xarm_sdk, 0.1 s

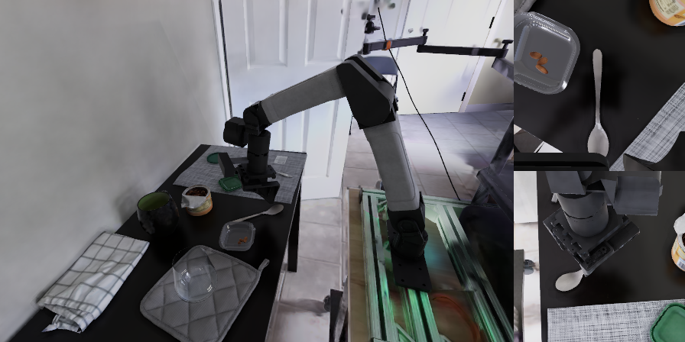R 361 -82 76, 11 11 -99, 58 -82 -2, 60. Camera 189 495 544, 28 -79 -54, -95 -30 -5
arm.set_servo_cartesian([361.1, -81.5, 75.9, -178.6, -8.8, 35.0])
arm.set_gripper_position(695)

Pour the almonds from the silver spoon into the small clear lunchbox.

arm.set_servo_cartesian([358.1, -84.2, 99.0, -179.6, -10.0, 36.1])
arm.set_gripper_position(848)
